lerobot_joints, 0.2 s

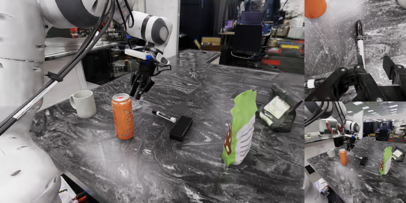R joints 5 19 8 -95 10 84 18, 478 164 70, -56 7 -82, 12 99 0, 38. Camera 15 -350 397, 66 59 -47, 65 -76 -3
{"j1.pos": 5.5, "j2.pos": 19.3, "j3.pos": 8.3, "j4.pos": -95.3, "j5.pos": 9.8, "j6.pos": 83.6, "j7.pos": 17.7, "grip.pos": 42}

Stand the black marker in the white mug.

{"j1.pos": 5.3, "j2.pos": 19.9, "j3.pos": 7.9, "j4.pos": -94.1, "j5.pos": 8.8, "j6.pos": 82.4, "j7.pos": 16.4, "grip.pos": 43}
